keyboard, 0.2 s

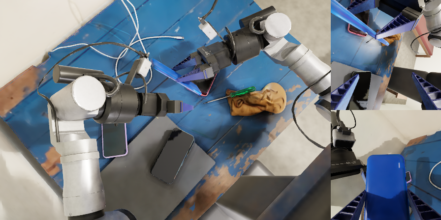R 30 715 277, -94 9 -33, -16 73 67, 76. L 27 688 175, 73 66 18, 68 -70 -20, 103. Camera 907, 0 97 23, 100 0 0

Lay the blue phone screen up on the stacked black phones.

R> d7 r14 w2 k7 e3 j4 x41 L> r11 w11 q2 l5
